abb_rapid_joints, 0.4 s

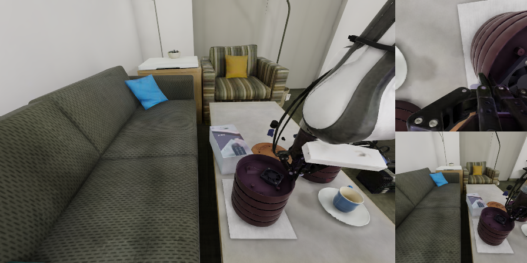R joints 18 56 0 -113 22 173 15, 529 150 163, 2 7 -100, 34 94 7, 4. Camera 264 472 547, 82 -13 -55, -17 -98 -3
MoveAbsJ [17.6,56.3,-0.3,-113.0,21.8,172.9,14.5], vmax, fine, tool0;
g_MoveTo 3.7;

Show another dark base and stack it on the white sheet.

MoveAbsJ [17.4,56.7,0.0,-112.8,21.9,173.4,14.4], vmax, fine, tool0;
g_MoveTo 0.5;
